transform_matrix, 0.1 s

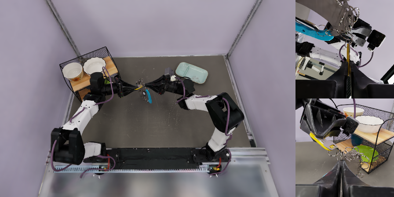R 314 39 255, 14 96 25, 99 -15 4, 2. L 285 101 273, 34 -92 -18, 45 -1 89, 4. Camera -165 16 960, 49 3 -87, 0 -100 -3
right matrix: -0.072 0.988 0.138 0.314 -0.243 -0.151 0.958 0.039 0.967 0.035 0.251 0.255; gripper: 0.002
left matrix: 0.827 0.449 0.339 0.285 0.384 -0.009 -0.923 0.101 -0.411 0.894 -0.180 0.273; gripper: 0.004

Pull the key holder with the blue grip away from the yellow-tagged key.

right matrix: -0.127 0.972 0.197 0.303 -0.378 -0.231 0.897 0.034 0.917 0.040 0.397 0.309; gripper: 0.000
left matrix: 0.831 0.424 0.360 0.280 0.392 0.013 -0.920 0.096 -0.395 0.905 -0.156 0.315; gripper: 0.000
